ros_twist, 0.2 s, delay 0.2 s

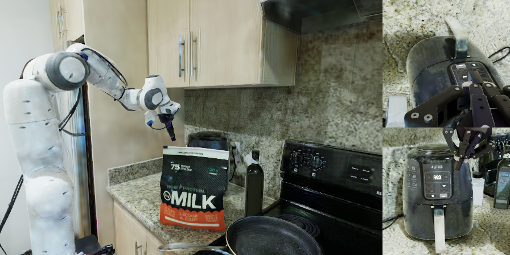R 584 222 314, 39 12 -91, 42 86 29, 0. Camera -47 -737 546, 61 78 -15, 79 -62 0

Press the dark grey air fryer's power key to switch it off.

twist: {linear: {x: 0.020, y: 0.025, z: -0.029}, angular: {x: 0.01, y: -0.05, z: -0.06}}
gripper: {position: 0.000}
